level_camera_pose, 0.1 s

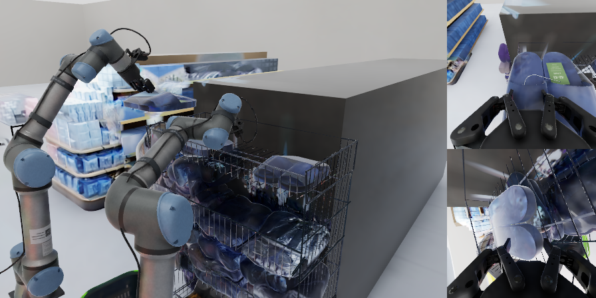R -62 416 1301, -28 72 64, 28 70 -66, 76. L -310 215 1395, 44 75 50, 75 0 -66, 58. Camera 1648, 0 31 95, 100 0 0
R485604575472572564528570434076 L422554599544575550575500434058

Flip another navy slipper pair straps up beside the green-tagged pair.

R484606577472572564528569434076 L422554599544575550575500434019
